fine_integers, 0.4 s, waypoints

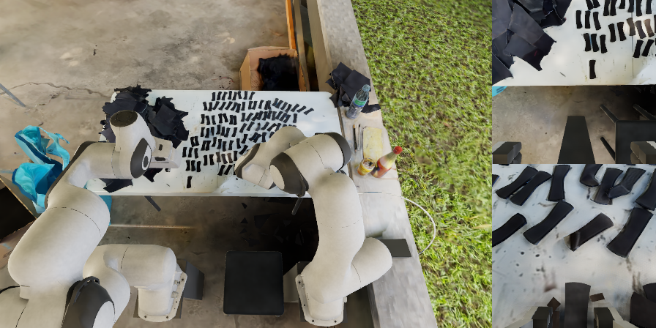R 518 -117 12, 37 5 -93, 0 -100 -5, 30. L 325 305 306, -2 1 -100, 0 -100 -1, 78. Camera -100 -32 1159, 47 2 -89, 2 -100 -1
51787,-11682,1212,-30352,170,-5875,3018,32484,30549,30563,-31264,13,374,7764

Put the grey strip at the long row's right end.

51855,-11573,1268,-30352,170,-5875,1401,32483,30547,30562,-31264,13,375,7770
